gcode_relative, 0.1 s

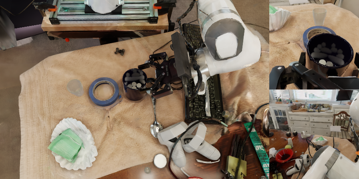R 461 163 91, 3 -89 -46, -100 -4 2, 87. Camera 777 145 641, -45 0 -89, 0 100 1

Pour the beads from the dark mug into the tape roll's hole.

G91 G1 X0.0 Y-2.4 Z-1.5
